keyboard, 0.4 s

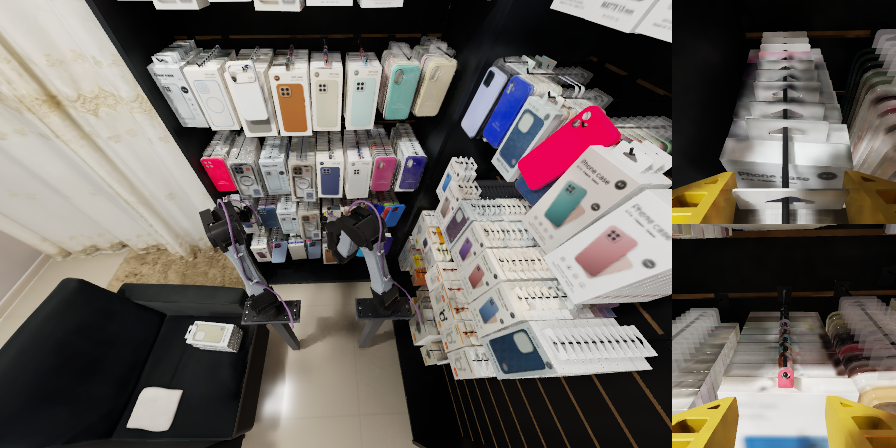R -3 784 661, -4 7 100, 100 -1 4, 39. L -435 804 708, -10 32 94, 99 1 10, 50. Camera 1181, 1 80 61, 100 -2 0

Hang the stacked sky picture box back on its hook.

R> x1 L> x7
